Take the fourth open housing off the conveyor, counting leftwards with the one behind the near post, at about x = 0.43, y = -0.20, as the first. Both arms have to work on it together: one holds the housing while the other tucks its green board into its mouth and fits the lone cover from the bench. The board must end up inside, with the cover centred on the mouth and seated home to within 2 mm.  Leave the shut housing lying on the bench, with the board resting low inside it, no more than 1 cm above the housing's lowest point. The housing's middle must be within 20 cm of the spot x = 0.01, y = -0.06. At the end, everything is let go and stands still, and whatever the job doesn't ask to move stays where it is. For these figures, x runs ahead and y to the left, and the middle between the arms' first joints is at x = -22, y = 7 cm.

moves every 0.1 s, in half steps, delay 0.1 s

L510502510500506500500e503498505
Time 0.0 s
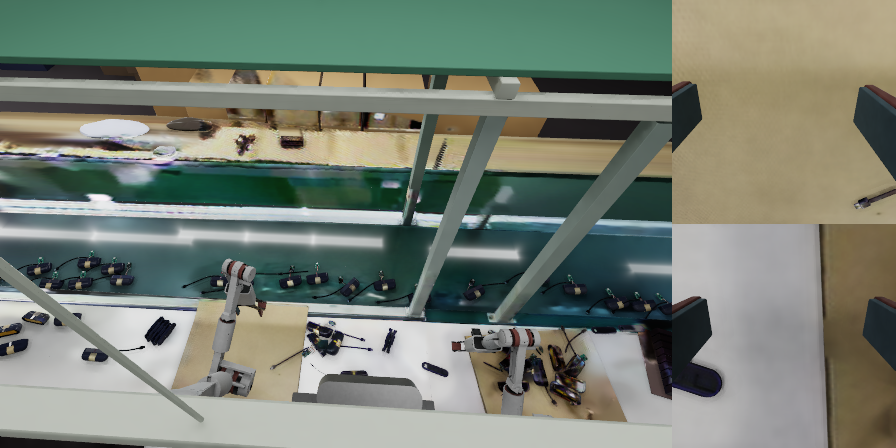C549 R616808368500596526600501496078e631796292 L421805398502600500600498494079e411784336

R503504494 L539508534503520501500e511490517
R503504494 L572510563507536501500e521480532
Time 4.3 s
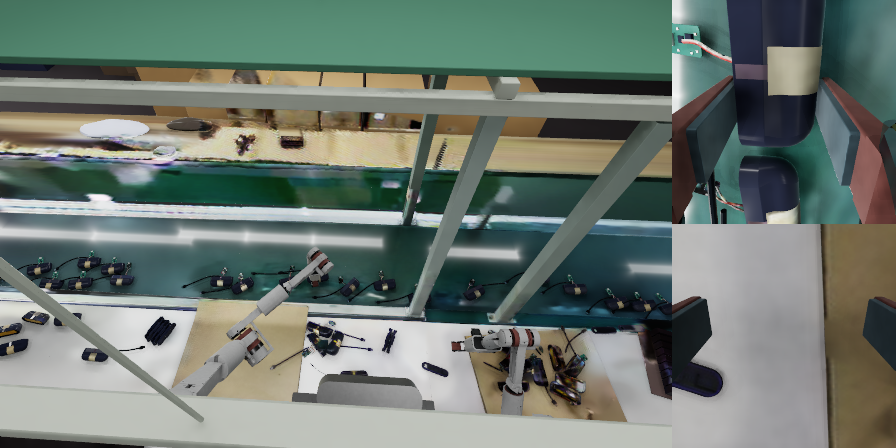C549 R616808368500596526600501496078e631796292 L477823450494596527518528406042e427761361

L513418470
L518414457e491488509
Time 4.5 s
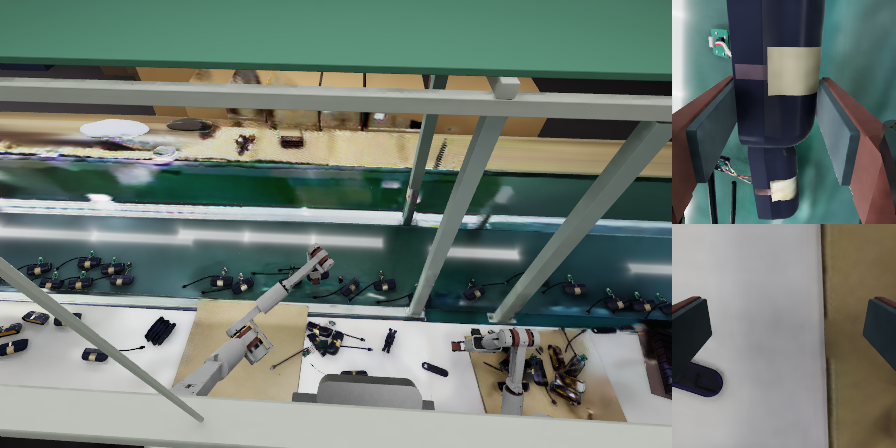C549 R616808368500596526600501496078e631796292 L478815448494596527518528406042e427760362

L512452476e493490508
L503488496
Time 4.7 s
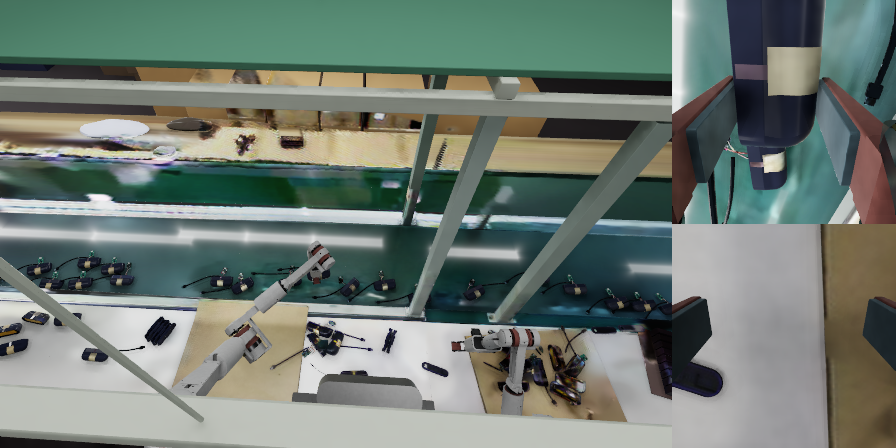C549 R616808368500596526600501496078e631796292 L480807444495596527519528406042e426759363

hold
hold
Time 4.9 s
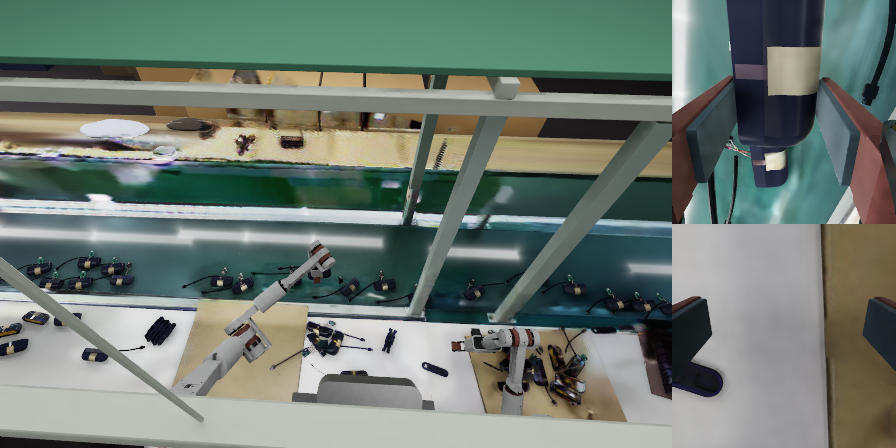C549 R616808368500596526600501496078e631796292 L480806444495596528519528406042e426758363

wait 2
R475504504499500507500e488502502
R412508513499498528500e454510507
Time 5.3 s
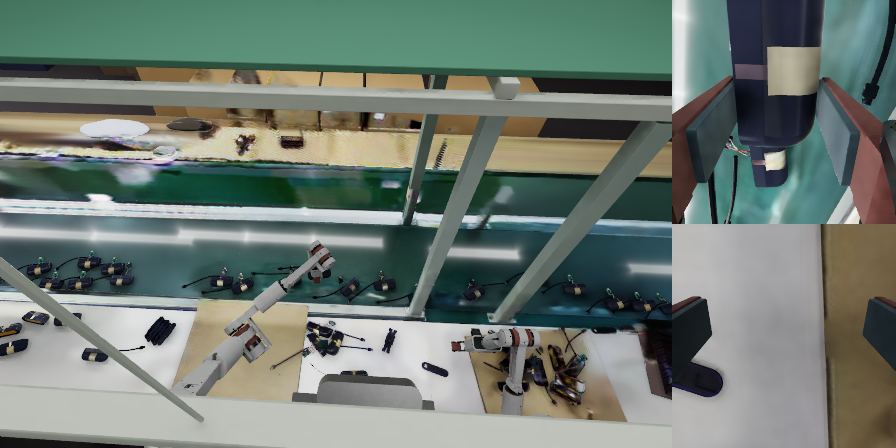C549 R615808368499596526600502496078e630796292 L480806443495596528519528406042e426758363

R335504523497494554500e413514511
R274486523493492576500e380512512
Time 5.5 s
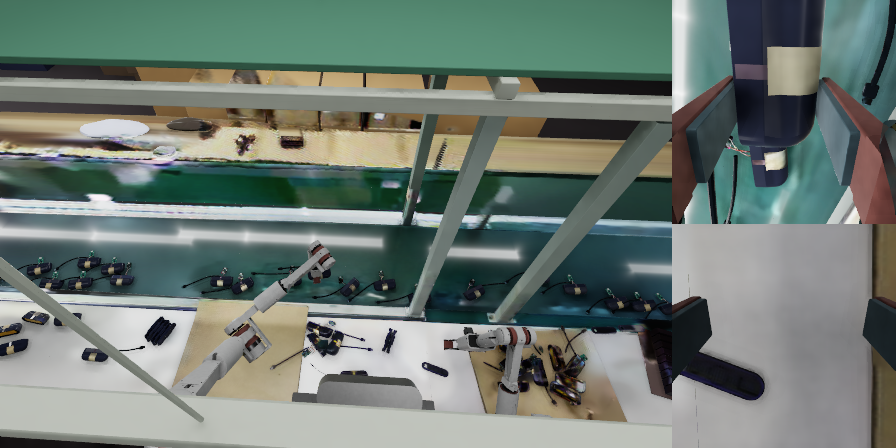C549 R603808370485596526599516498078e624797293 L480806443495596528519528406042e426758363

R250454516490494587500e362506508
R254422507488496588500e360496505
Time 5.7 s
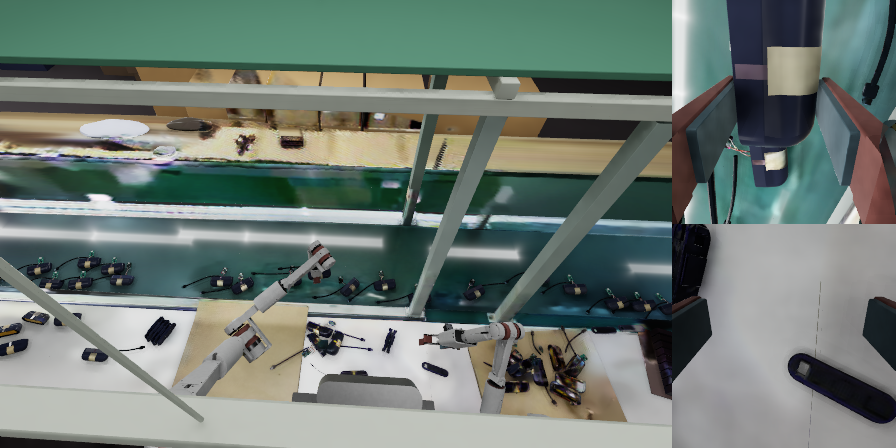C549 R577805372456587522589545499078e611798294 L480806443495596528519528406042e426758363

R284402500484496581500e371488501
R339406496485496565500e398484500
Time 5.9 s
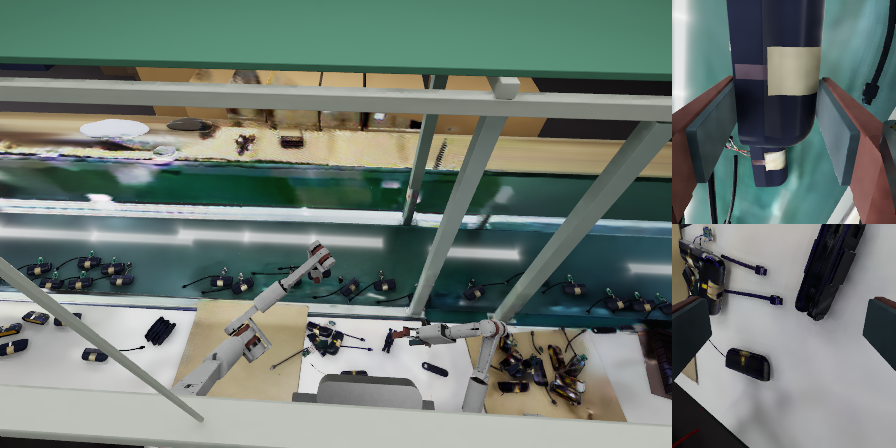C549 R552796373430569517570572497078e596798294 L480806443495596528519528406042e426758363

R407436496492496540500e437488497
R467476497497498515500e475494500
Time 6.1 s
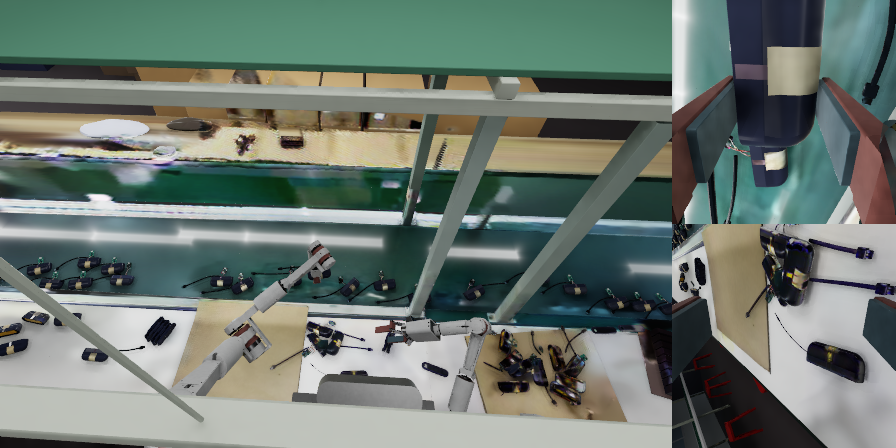C549 R537787372416553513553585495078e587796294 L480806443495596528519528406042e426758363

R496496500
hold
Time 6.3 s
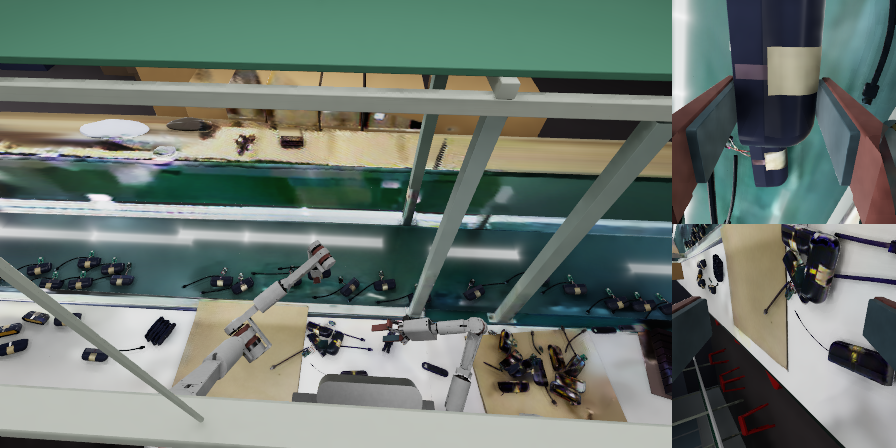C549 R535785372414550512549587495078e585796294 L480806443495596528519528406042e426758363

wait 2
L510498497502502499490e500500500
L535492486502508492490e492504498
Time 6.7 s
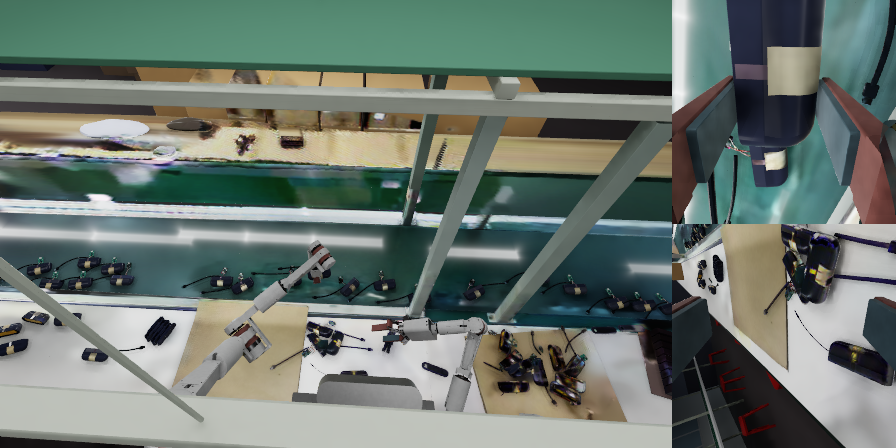C549 R535785372414550512549587494078e585796294 L480806443495596528519528406042e426759363

L569486463504518482490e483510493
L594480438506526477490e474516489
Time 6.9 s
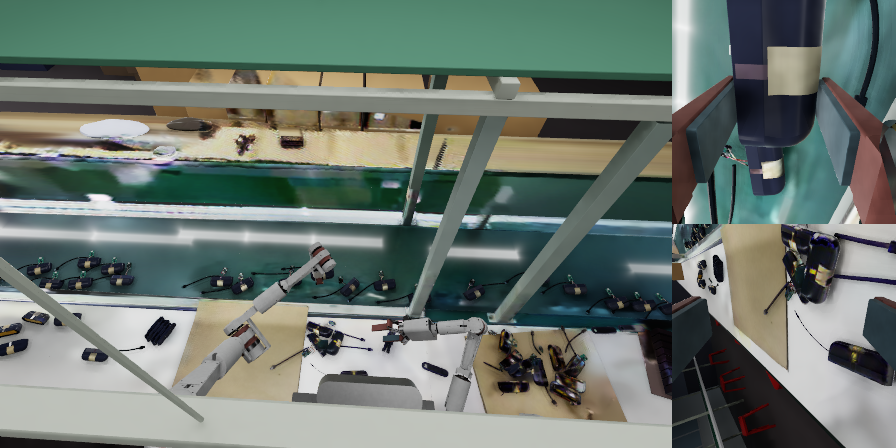C549 R535785372414550512549587494078e585796294 L486805441501596529516529406042e424759363

L609478407504530473490e468518487
L617474376500536470490e466520487
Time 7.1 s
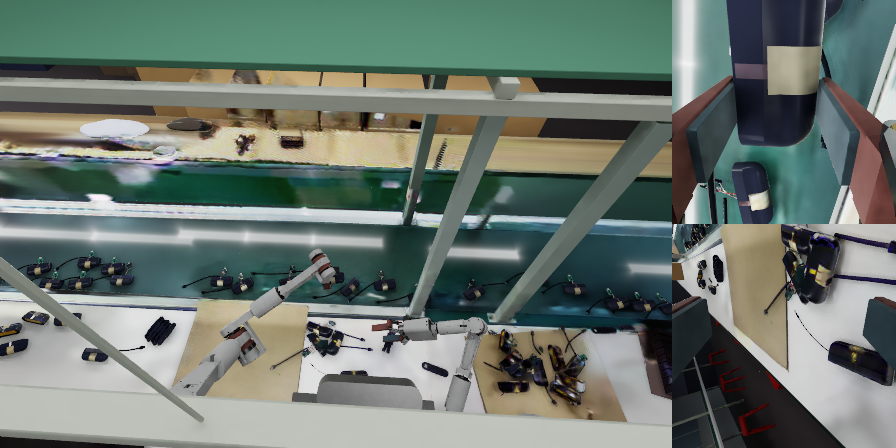C549 R535785372414550512549587494078e585796294 L497802433513594531509530405041e421761362

L611470347495540469490e465520485
L596468328491538471490e464520483
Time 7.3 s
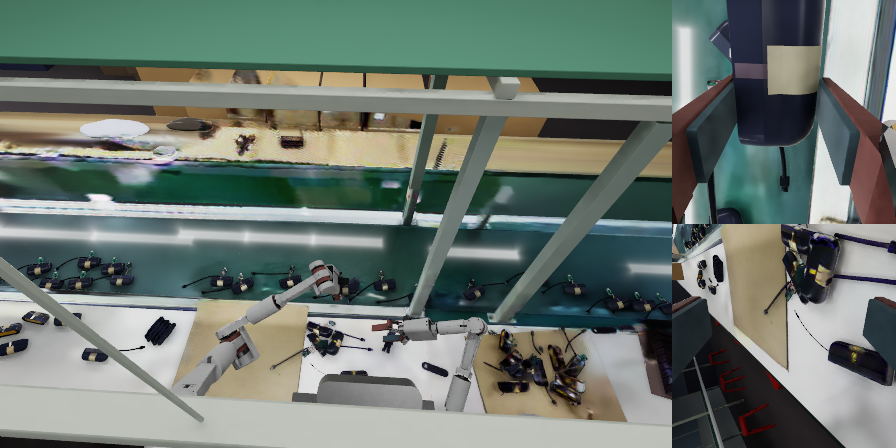C549 R535785372414550512549587494078e585796294 L511799418529592527498529404041e418763360

L577468322490536473490e466516484
L555472336488532477490e469514485
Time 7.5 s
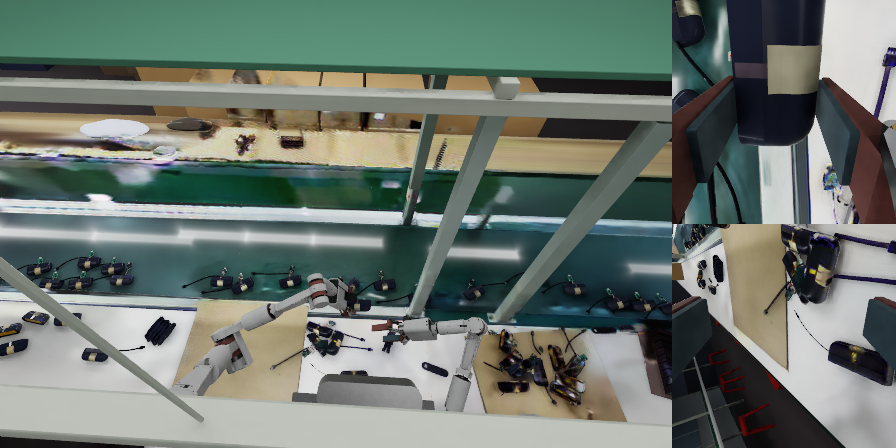C549 R535785372414550512549587494078e585796294 L521795399542589518487526404041e414765358

L532476369489526483490e478512489
L516486423494514489490e486508491
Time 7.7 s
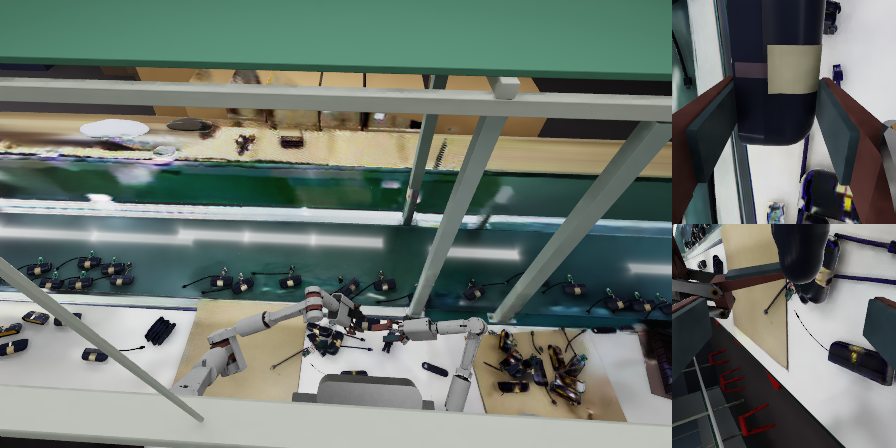C549 R535785372414550512549587494078e585796294 L526793381551586509477523405041e411767357

L505496472498504496490e494502497
L500500496
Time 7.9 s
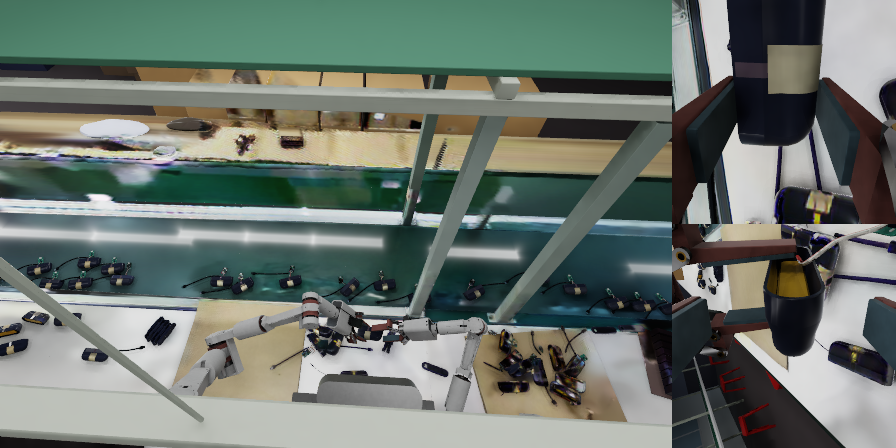C549 R535785372414550512549587494078e585796294 L528791375554584505474522406041e410767356

hold
hold
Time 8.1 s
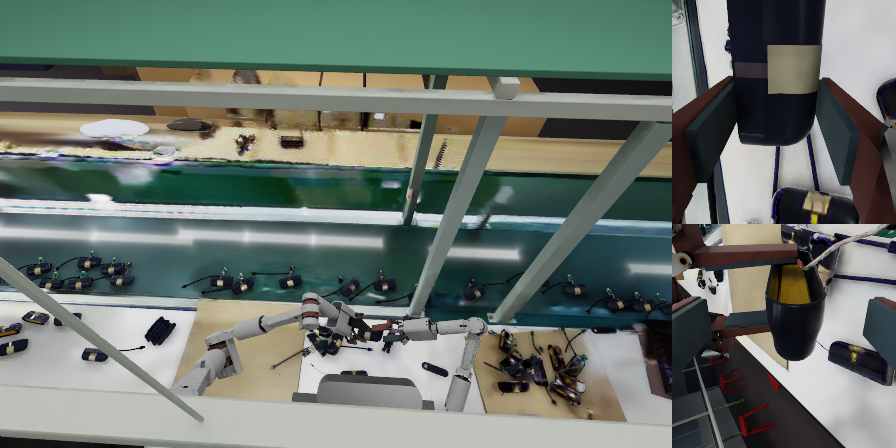C549 R535785372414550512549587494078e585796294 L528792375554584505474522406042e410767356

hold
hold
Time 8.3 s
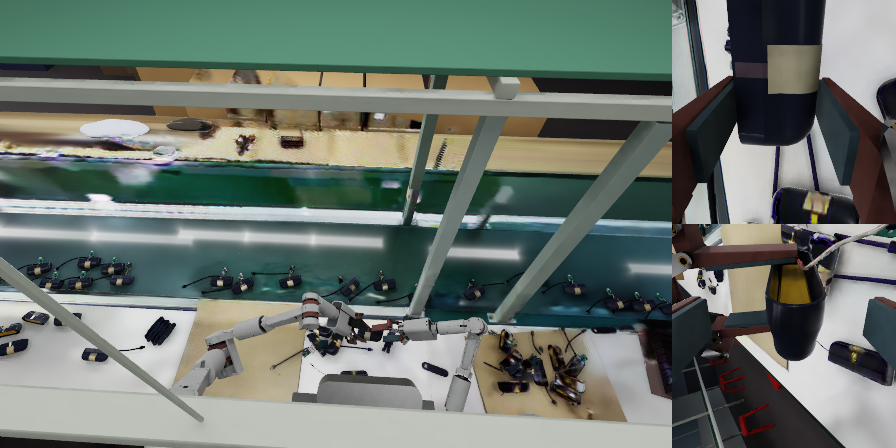C549 R535785372414550512549587494078e585796294 L528792375554584505474522406042e410767356

R502500499500500500460
R504502498500500500460
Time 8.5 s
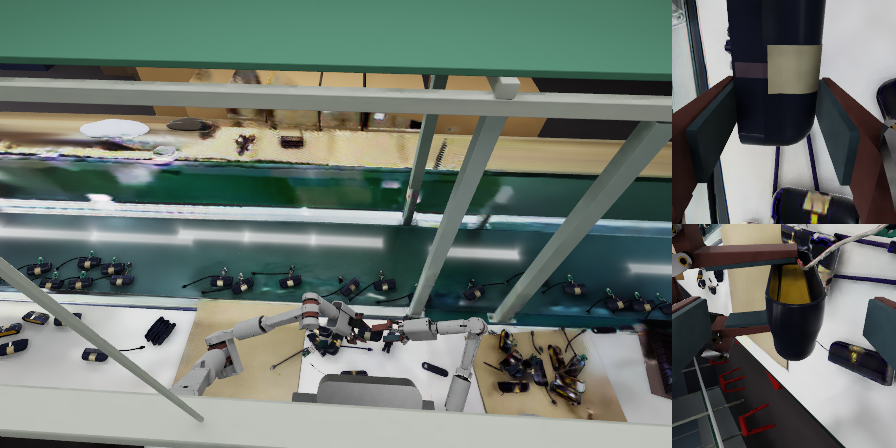C549 R535785372414550512549587494069e585796294 L528792375554584505474522406042e410767356

R504504498500500500460 Le527532474
R505504497500500500460e529508496 Le537542467
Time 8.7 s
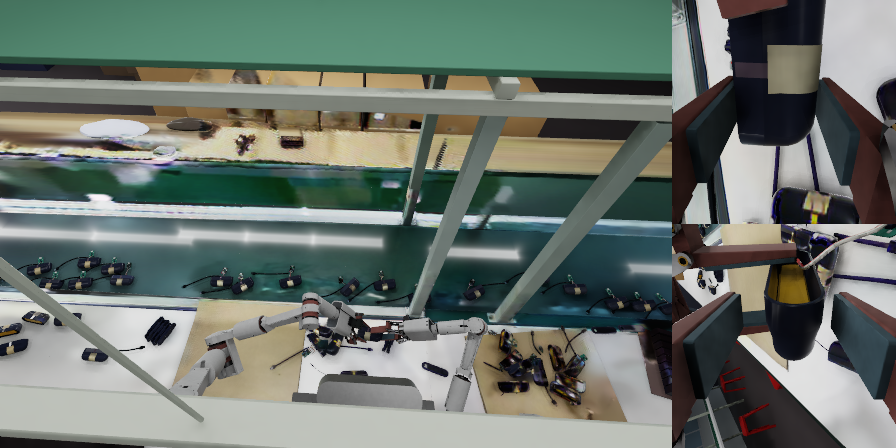C549 R535785372414550512549587494042e585796294 L527792375553585505474522406042e411768355

R504502498500500500466e528506497 L503500496
R504504498501498497473
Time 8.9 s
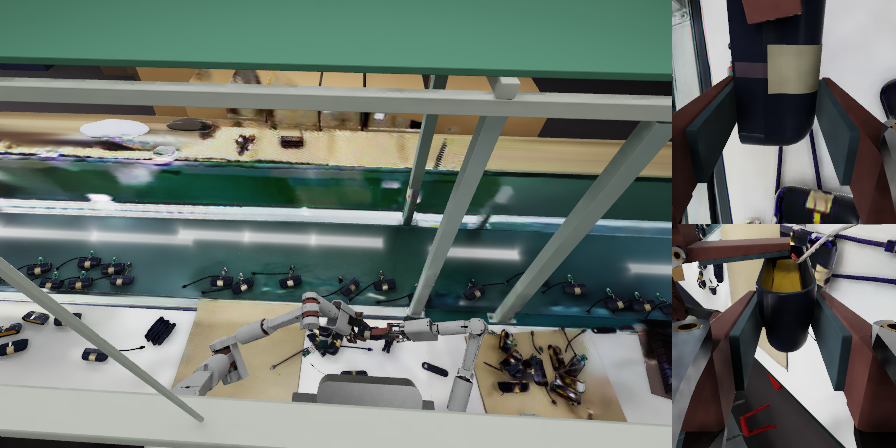C549 R535785372414549512549587494028e587797294 L528791375554584505475522406042e413771353

R500500500502498499473
R500500500500500500473
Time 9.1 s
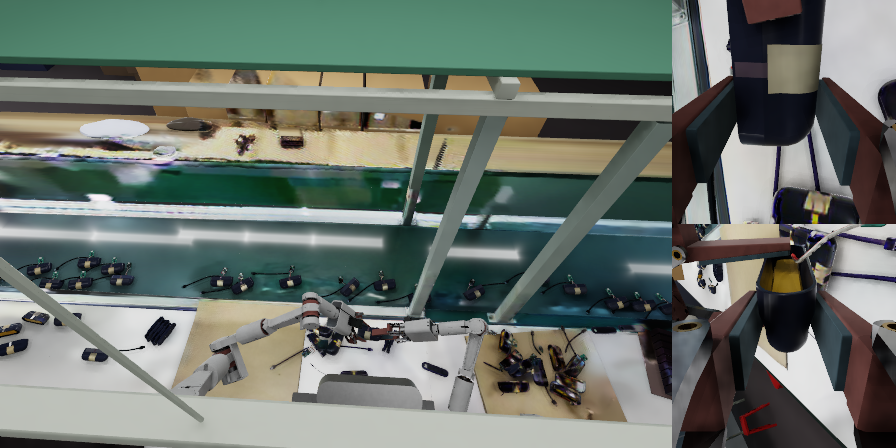C549 R535785372414550512549587494028e588797294 L527791375554584505475522406042e413771353

L497498499500502500538
L497496499500502500538
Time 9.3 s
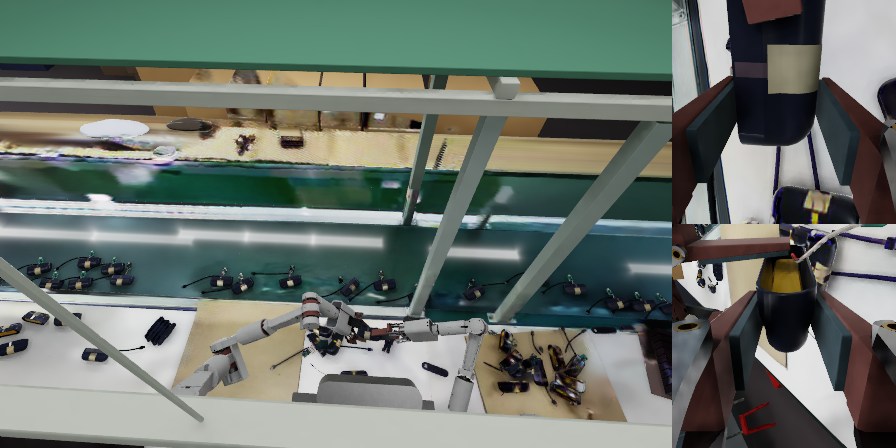C549 R535785372414550512549587494028e588797294 L527791375554584505474522406043e413772353

R500502500515496503490 L496492500497498495533e514528472
R503504501531492504490 L495492498493498488514e506538460
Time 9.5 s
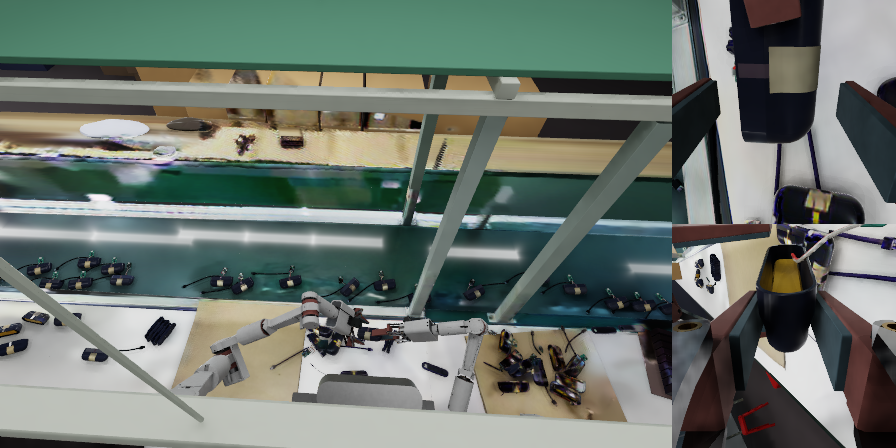C549 R535786372414549512549587497028e588797293 L527791375554584505474522406071e414773351

R504510498531492504490e530514459 L498492496491498484500
R504510498531492504490e530512459 L495494498492498486500
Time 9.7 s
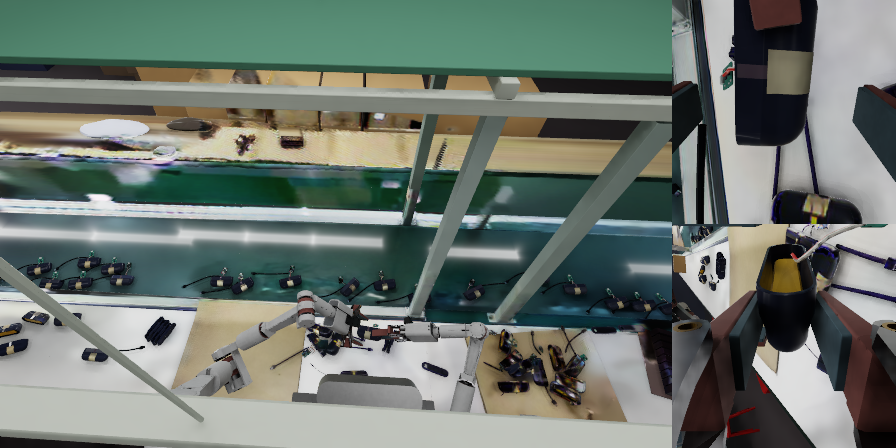C549 R536786372413546516548587510028e590798289 L527789375559581503476521405079e414777348

R505510497531492504490 L493494499491500487500
R504508498530492505490 L493494499492500489500
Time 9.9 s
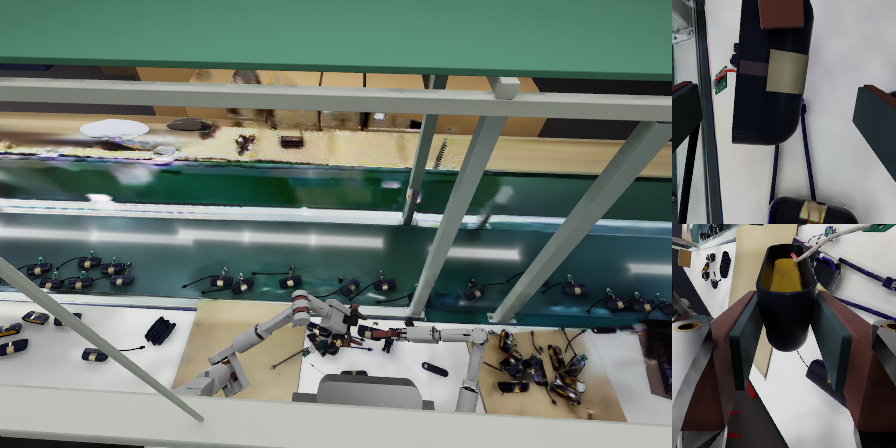C549 R536787372411542519546586523028e593799285 L527788374563577501477519405079e412778345

R502506499517496502490 L496498500496498493500e497514481
R502504499517496502490 L497500499496498493500e493516479
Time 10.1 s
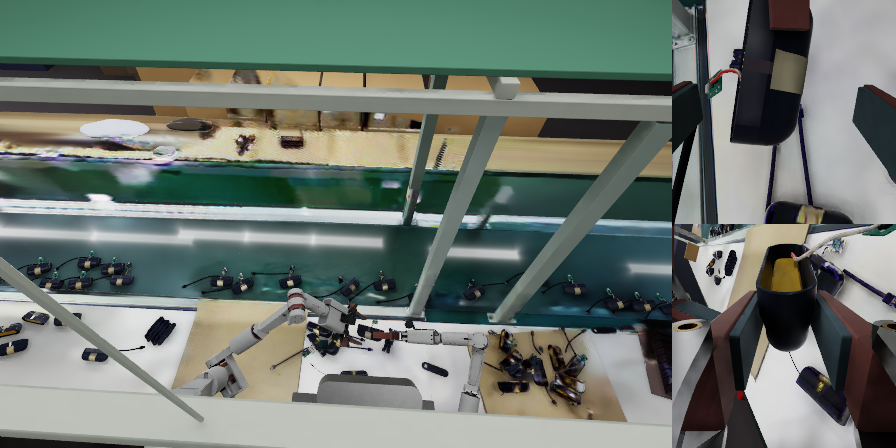C549 R536787372410539520544584533028e594800282 L526788375566575499478518404079e410780344

R502504499527492504490 L496496500493500488500
R502504499517496502490 L495498498495500491500
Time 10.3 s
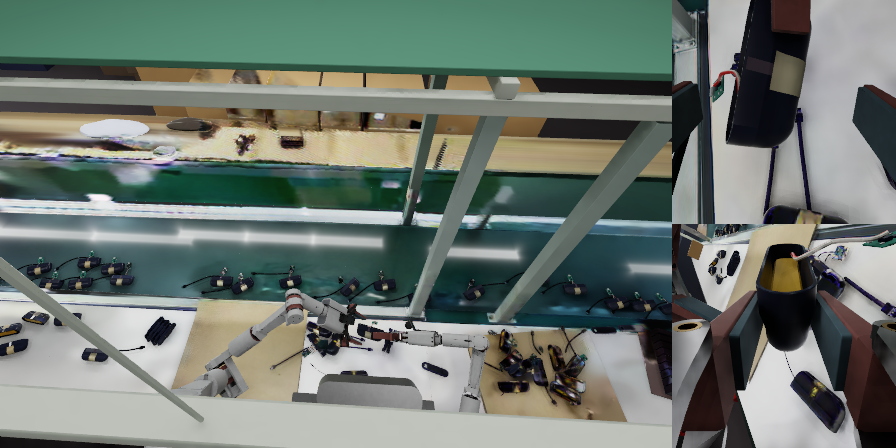C549 R536787372409536522542581541028e594800280 L526787374569572498479517404079e410781342

R502504499517496502490 L496500500496498493500
R500504500527492504490 L497498499494500489500
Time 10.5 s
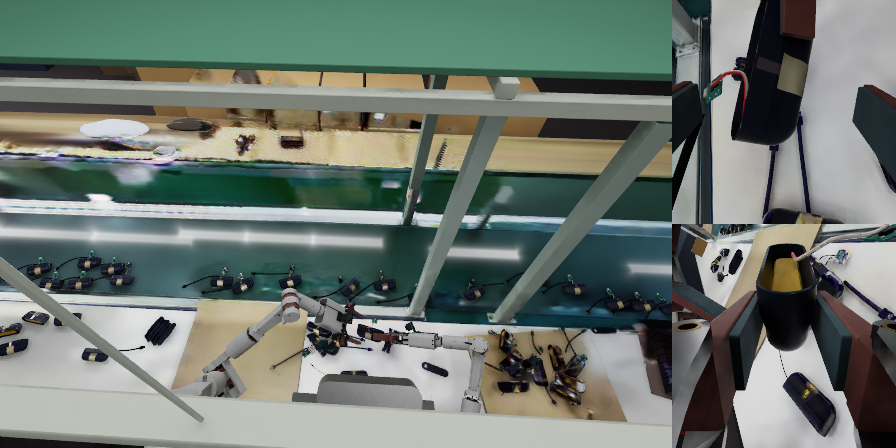C549 R536788372409534523541578548028e595801277 L526787374571570497480516403079e408782340

R502506499517496502490 L496500500494500494500
R502504499517496502490 L496500500494498494500
